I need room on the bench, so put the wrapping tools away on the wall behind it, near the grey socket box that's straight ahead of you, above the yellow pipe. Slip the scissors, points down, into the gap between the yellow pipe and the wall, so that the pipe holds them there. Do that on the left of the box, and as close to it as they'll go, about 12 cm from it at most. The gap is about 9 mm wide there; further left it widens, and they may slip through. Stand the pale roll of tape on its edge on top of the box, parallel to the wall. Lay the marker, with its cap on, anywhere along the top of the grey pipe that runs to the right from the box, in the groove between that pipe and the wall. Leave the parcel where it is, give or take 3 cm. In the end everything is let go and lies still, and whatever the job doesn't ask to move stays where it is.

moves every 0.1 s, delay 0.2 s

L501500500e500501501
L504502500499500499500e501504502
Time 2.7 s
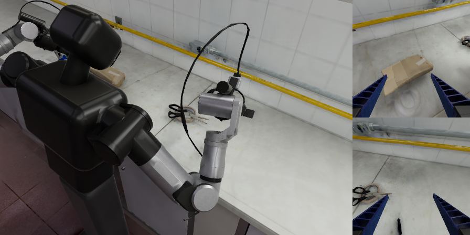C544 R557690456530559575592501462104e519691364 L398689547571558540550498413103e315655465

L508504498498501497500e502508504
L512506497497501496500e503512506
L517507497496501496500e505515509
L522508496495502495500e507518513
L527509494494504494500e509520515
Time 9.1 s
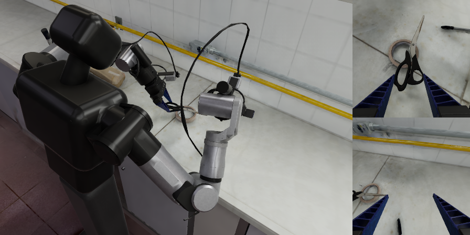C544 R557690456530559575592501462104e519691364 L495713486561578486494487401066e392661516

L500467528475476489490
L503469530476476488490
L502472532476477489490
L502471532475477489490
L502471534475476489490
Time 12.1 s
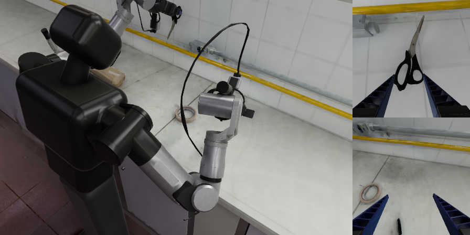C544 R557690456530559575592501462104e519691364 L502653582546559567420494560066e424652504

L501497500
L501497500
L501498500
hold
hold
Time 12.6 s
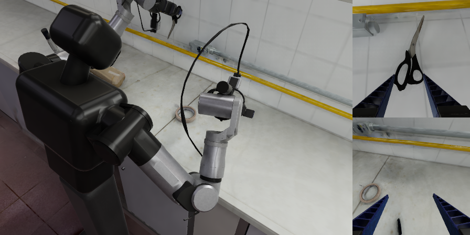C544 R557690456530559575592501462104e519691364 L502652582547558567420494560066e425652504

hold
L505507507501500501490
L511513514502500502490
L509520510
L505520504
L503521501
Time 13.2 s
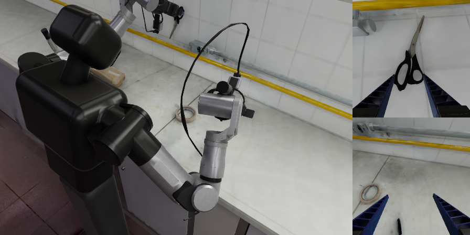C544 R557690456530559575592501462104e519691364 L505656586546557568421493560066e425652503

L502522499
L502525497
L503528497
L504532497
L504533497
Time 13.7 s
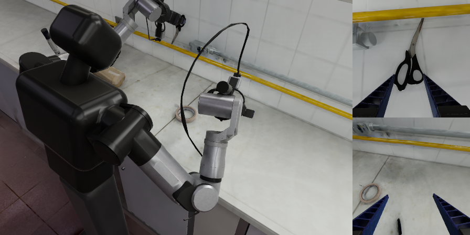C544 R557690456530559575592501462104e519691364 L507667586546557568420492560066e425659502

L503534497
L503533497
L503531496e493514500
L503529496e493512501
L501521499
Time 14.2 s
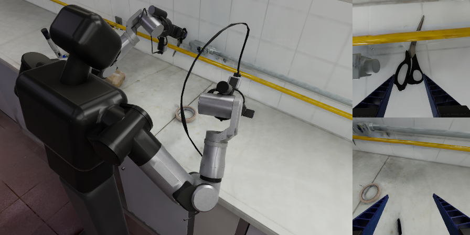C544 R557690456530559575592501462104e519691364 L509684584546557568420493560066e424668501

L500514500
L500510500
L500511499
L500507499
L500504500
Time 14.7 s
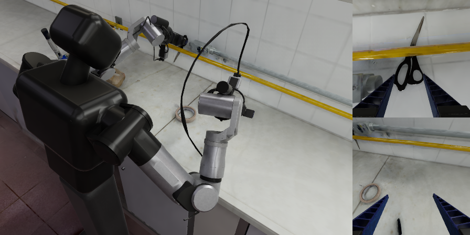C544 R557690456530559575592501462104e519691364 L510691584546557568420492560066e422671501

L500503500
hold
hold
hold
L500501499500500500514
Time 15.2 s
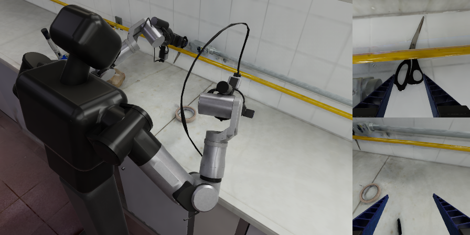C544 R557690456530559575592501462104e519691364 L510691584546557568420492560066e422671500

L500500499500500500506
hold
hold
hold
hold
